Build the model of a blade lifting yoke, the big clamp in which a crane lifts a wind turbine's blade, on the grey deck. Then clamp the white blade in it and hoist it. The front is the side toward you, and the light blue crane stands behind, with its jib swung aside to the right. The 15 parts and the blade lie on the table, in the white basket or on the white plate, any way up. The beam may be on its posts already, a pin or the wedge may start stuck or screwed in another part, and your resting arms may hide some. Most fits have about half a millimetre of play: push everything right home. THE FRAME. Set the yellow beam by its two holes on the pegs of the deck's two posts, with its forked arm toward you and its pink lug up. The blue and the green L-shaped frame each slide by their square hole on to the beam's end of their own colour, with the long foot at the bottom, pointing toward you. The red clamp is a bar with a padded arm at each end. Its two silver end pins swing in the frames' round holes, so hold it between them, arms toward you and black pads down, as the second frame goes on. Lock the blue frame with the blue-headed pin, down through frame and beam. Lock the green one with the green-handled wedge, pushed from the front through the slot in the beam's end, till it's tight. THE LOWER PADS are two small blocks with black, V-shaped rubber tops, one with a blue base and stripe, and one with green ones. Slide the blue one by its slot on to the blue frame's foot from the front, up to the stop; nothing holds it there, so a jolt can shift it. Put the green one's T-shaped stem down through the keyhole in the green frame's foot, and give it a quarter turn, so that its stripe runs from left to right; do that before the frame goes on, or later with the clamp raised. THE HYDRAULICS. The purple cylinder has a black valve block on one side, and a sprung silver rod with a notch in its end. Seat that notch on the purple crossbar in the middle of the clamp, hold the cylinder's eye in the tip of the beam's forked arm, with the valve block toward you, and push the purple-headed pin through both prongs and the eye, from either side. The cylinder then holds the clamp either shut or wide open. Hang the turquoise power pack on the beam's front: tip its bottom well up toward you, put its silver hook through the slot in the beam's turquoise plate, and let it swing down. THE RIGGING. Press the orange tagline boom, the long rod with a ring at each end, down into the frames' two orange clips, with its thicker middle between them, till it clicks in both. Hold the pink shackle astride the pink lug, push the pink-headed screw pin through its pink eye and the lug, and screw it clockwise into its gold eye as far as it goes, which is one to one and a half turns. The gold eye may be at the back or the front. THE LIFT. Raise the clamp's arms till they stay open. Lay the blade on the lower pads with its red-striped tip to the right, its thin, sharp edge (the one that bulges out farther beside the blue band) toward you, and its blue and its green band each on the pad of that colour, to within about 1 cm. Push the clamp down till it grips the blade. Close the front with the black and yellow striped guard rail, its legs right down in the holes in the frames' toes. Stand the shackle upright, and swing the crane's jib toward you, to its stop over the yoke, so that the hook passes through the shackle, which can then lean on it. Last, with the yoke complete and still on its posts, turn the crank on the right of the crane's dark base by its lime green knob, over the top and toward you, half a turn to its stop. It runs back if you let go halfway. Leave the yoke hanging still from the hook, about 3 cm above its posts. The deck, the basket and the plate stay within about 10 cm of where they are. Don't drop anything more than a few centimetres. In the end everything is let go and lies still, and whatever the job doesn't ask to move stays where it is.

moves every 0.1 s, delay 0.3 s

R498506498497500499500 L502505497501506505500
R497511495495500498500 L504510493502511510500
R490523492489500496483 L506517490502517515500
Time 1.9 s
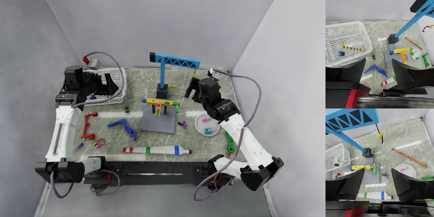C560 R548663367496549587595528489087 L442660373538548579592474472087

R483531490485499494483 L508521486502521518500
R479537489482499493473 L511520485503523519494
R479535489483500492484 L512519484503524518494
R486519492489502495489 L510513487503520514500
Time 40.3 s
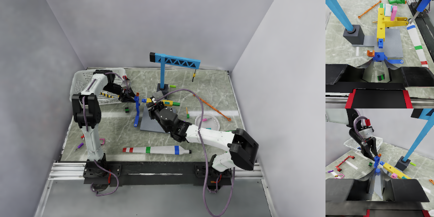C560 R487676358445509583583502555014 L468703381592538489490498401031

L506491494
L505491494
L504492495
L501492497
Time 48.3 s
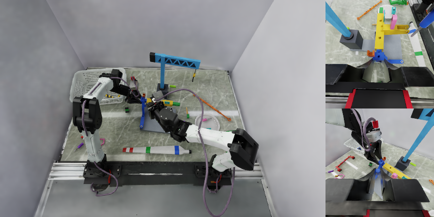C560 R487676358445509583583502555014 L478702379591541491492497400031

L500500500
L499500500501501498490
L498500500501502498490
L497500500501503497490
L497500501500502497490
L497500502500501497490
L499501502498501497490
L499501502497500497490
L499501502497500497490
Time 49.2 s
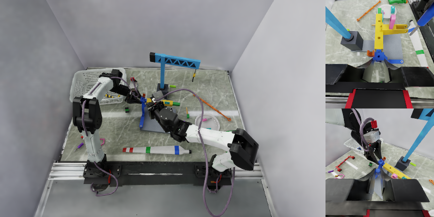C560 R487676358445509583583502555014 L478702379591541490489501401031

L499501502497500497490
L499501502497500497490
L499501502498499497490
hold
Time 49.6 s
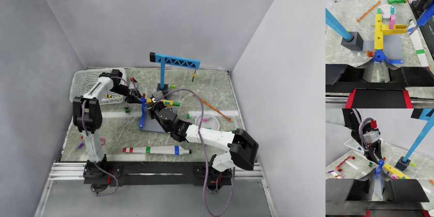C560 R487676358445509583583502555014 L478702379591541489488501401031

hold
hold
hold
L502501500
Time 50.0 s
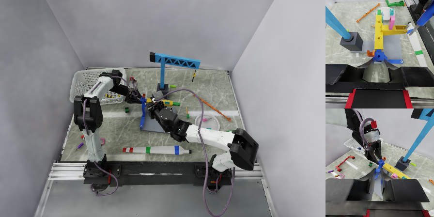C560 R487676358445509583583502555014 L478702379592538488488499401031

L505501499
L506501499
L508499498500501500490
L510499498
L509499499
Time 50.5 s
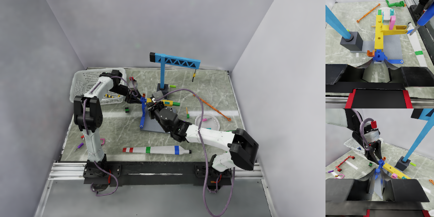C560 R487676358445509583583502555014 L478703379592537489489498401031

L511499498
L514499498
L515499498
L500500500500500500490
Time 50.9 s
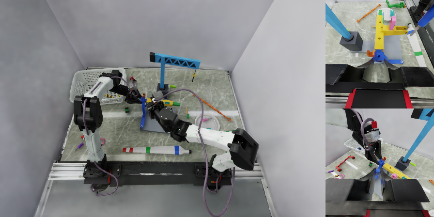C560 R487676358445509583583502555014 L478703379592537489490497401031

hold
hold
L503500499
L501500499
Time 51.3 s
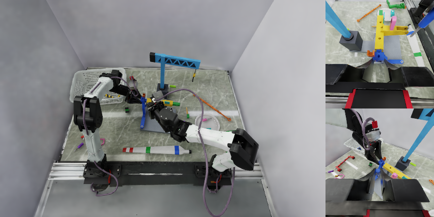C560 R487676358445509583583502555014 L478702379592537490491495401031

L498500500503502500490
L496499501503502501490
L496499501503502501490
L496499501
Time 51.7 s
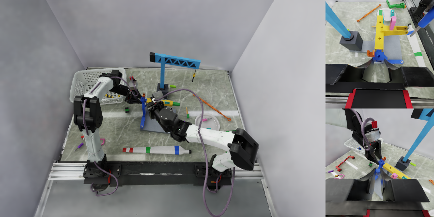C560 R487676358445509583583502555014 L478703379592537489490496401031

L496500501
L497500502
L497500502
L497500501
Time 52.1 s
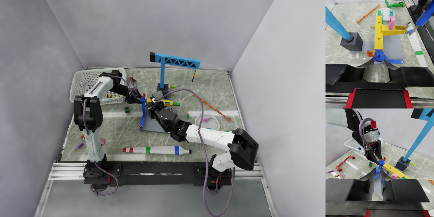C560 R487676358445509583583502555014 L478702379592537488488499401031

L497501501
L498501501
hold
hold
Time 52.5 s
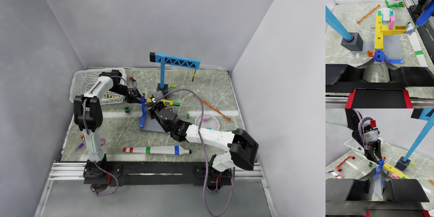C560 R487676358445509583583502555014 L477702379592537488488499401031

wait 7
L503501500
L506501500
L507501499
L509501499
L510501499501501499490
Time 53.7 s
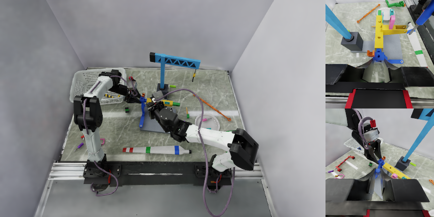C560 R487676358445509583583502555014 L477702379592538488488499401031

L511500499
L513500499
L515500498
L514500498
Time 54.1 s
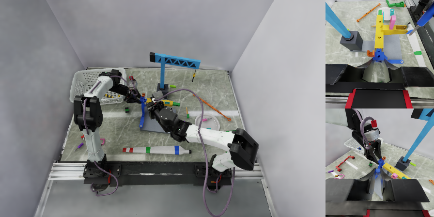C560 R487676358445509583583502555014 L477702379592538489489497401031

L513499498502501498490
L513499497503501498490
L513499497503501498490
L500500500500500500490
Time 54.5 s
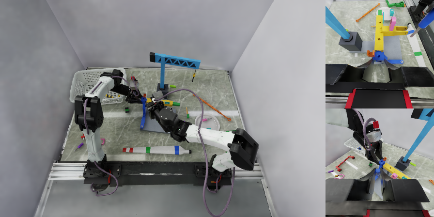C560 R487676358445509583583502555014 L479703379592538488489496401031

hold
hold
L502500499
L503500498
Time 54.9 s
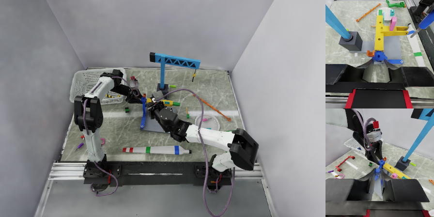C560 R487676358445509583583502555014 L479702379592538489490495401031

L502500499
L504499499501500499490
L506499499502501499490
L509499499
